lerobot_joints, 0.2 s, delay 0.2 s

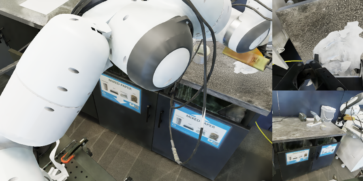R joints -11 44 1 -80 -1 146 -10, 810 -157 129, 36 -7 -93, 2 100 -7, 60. Camera 50 -275 726, 47 44 -76, 68 -73 0
{"j1.pos": -11.3, "j2.pos": 43.8, "j3.pos": 0.6, "j4.pos": -79.9, "j5.pos": -1.1, "j6.pos": 146.4, "j7.pos": -10.3, "grip.pos": 68}

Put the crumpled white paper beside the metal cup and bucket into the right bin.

{"j1.pos": -11.4, "j2.pos": 34.3, "j3.pos": 1.2, "j4.pos": -98.6, "j5.pos": -0.4, "j6.pos": 158.3, "j7.pos": -9.6, "grip.pos": 24}
